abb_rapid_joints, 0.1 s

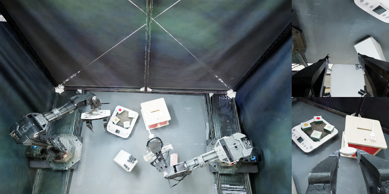R joints 19 14 17 -69 79 108, 54 -37 194, 87 30 -39, 40 -90 18, 27. L joints 47 -8 32 -22 84 -49, 102 257 153, -47 -7 -88, 18 -98 -2, 49. Camera -222 15 1254, 44 -1 -90, 2 -100 2
T_ROB_R: MoveAbsJ [19.2,13.8,16.6,-69.4,78.9,108.4], vmax, fine, tool0;
T_ROB_R: g_MoveTo 26.9;
T_ROB_L: MoveAbsJ [46.6,-7.9,32.0,-22.1,84.0,-49.1], vmax, fine, tool0;
T_ROB_L: g_MoveTo 49.4;

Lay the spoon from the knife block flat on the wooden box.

T_ROB_R: MoveAbsJ [9.3,20.0,17.5,-80.0,81.1,119.0], vmax, fine, tool0;
T_ROB_R: g_MoveTo 16.1;
T_ROB_L: g_MoveTo 50.2;
